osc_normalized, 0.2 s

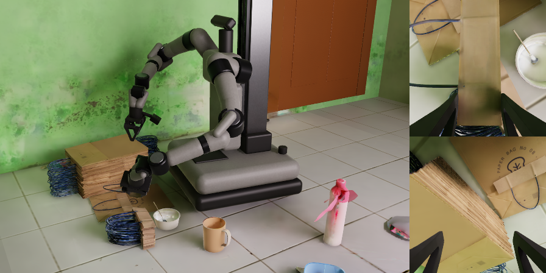R 412 -100 274, 9 -9 -99, 45 89 -4, 71. L 480 234 169, -6 -54 -84, -90 39 -19, 43. Base. Camera 742 1682 921, -32 -88 -34, -94 35 0

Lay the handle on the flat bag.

[-0.048, 0.057, -0.010, -0.020, -0.010, 0.163, -0.59, -0.002, -0.117, 0.071, 0.046, -0.043, -0.124, 0.15, 0.000, 0.000, 0.000]
